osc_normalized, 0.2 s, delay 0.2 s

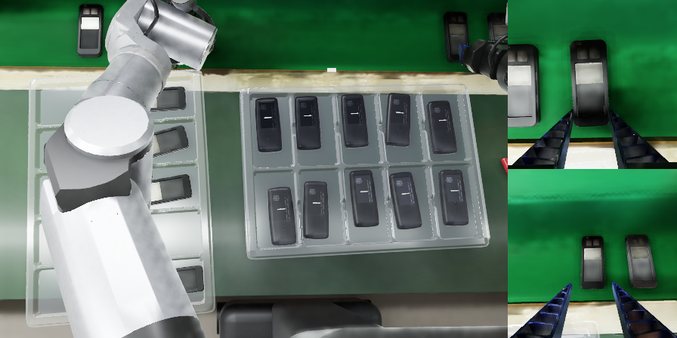R 534 -284 69, 67 0 -74, 0 -100 0, 56. L 554 281 14, 41 0 -91, 0 -100 0, 47. Camera 144 196 862, 18 -6 -98, -1 -100 6

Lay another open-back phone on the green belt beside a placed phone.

[-0.025, 0.179, 0.027, 0.011, -0.039, 0.104, -0.44, -0.005, -0.005, 0.051, -0.003, 0.001, 0.003, -0.20]
